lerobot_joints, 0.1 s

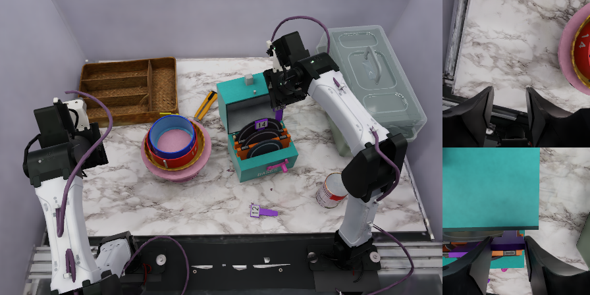R joints 24 109 111 -61 5 6, 409 -132 208, 49 14 -86, 29 -96 1, 37. L joints 16 57 72 -65 1 1, 214 367 251, 61 16 -77, 26 -97 0, 39. Camera -156 38 956, 48 0 -88, -1 -100 -1
{"right_j1.pos": 23.9, "right_j2.pos": 108.9, "right_j3.pos": 111.1, "right_j4.pos": -61.4, "right_j5.pos": 4.9, "right_j6.pos": 5.8, "right_grip.pos": 46, "left_j1.pos": 15.6, "left_j2.pos": 56.8, "left_j3.pos": 72.1, "left_j4.pos": -65.5, "left_j5.pos": 1.4, "left_j6.pos": 0.9, "left_grip.pos": 47}

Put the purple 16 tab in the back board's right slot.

{"right_j1.pos": 23.9, "right_j2.pos": 109.4, "right_j3.pos": 111.5, "right_j4.pos": -61.6, "right_j5.pos": 4.7, "right_j6.pos": 6.0, "right_grip.pos": 0, "left_j1.pos": 15.5, "left_j2.pos": 57.5, "left_j3.pos": 72.6, "left_j4.pos": -65.0, "left_j5.pos": 1.2, "left_j6.pos": 0.4, "left_grip.pos": 48}
